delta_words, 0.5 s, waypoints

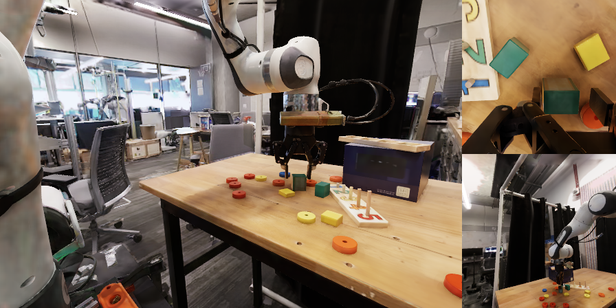R 178 189 602, -2 100 -2, -99 -1 14, 52. Camera 231, -1 20 98, 100 3 0

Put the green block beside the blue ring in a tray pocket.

R right 5 down 8 away 4 tipaway 1 tipright 1
